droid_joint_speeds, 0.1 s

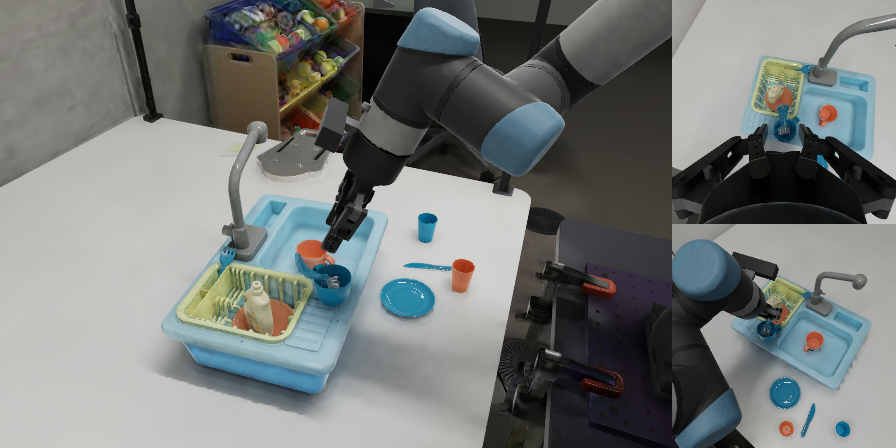R joints -198 -84 136 -162 -76 -33, 497 40 237, 38 13 -91, 30 -95 -1, 50. Camera 282 541 642, 31 -75 -59, -92 -39 0

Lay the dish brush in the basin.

[-0.15, 0.26, 0.28, -0.92, 0.37, -0.10, 0.42]
